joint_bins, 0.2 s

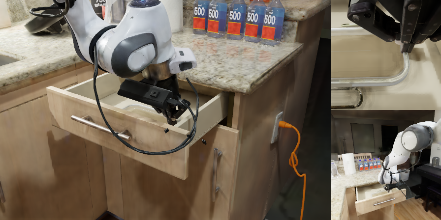R joints 26 46 -18 -108 33 168 -10, 686 59 -108, 31 -3 -95, -9 -100 0, 3. Camera -39 -345 328, 78 46 -43, 51 -86 0

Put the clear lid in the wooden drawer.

128 128 128 128 128 128 128 1
